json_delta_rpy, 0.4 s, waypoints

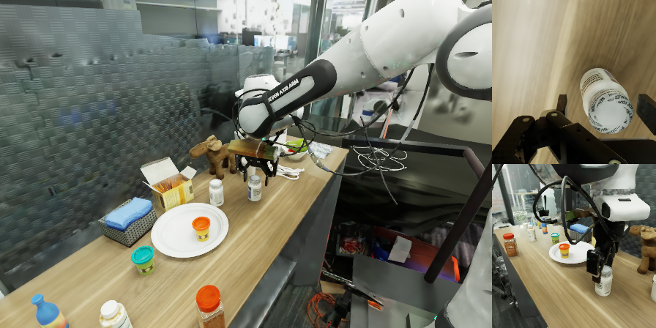R 567 -207 70, 0 0 -100, 99 11 0, 67. Camera 301 429 530, 37 -79 -49, -90 -43 0

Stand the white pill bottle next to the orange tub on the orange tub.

{"arm": {"position": {"x": 4.7, "y": -1.8, "z": -4.0}, "rotation": {"roll": -0.4, "pitch": 0.4, "yaw": 0.9}, "grip": 0.18}}
